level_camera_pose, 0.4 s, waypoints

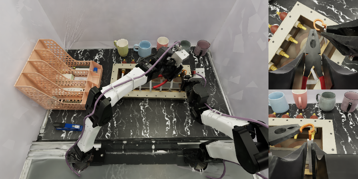R 267 677 476, 0 7 100, 100 2 -1, 10. L 196 638 475, 74 54 41, 48 1 -88, 31. Camera 847, -2 86 51, 100 2 0
R567669369500507600600502499010 L549660369574554541548501412031

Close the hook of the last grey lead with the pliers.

R566669369499507600600501501000 L552658368576551541547502412004
